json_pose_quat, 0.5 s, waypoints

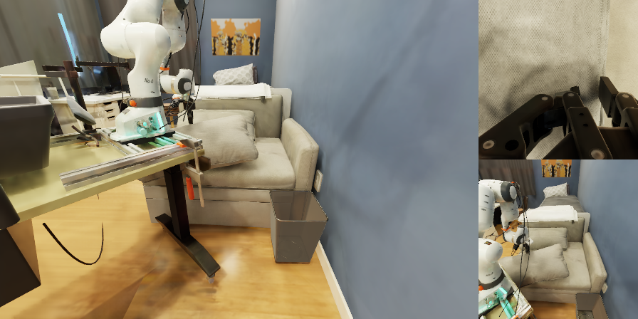R 370 272 687, 7 10 -99, 59 80 12, 26. Camera -335 -829 991, 67 63 -40, 68 -73 0
{"arm": {"position": [0.370, 0.272, 0.687], "rotation": [0.015, 0.311, 0.948, 0.060], "gripper": 0.026}}

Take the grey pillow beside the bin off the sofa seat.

{"arm": {"position": [0.358, 0.304, 0.669], "rotation": [0.009, 0.392, 0.920, 0.018], "gripper": 0.000}}
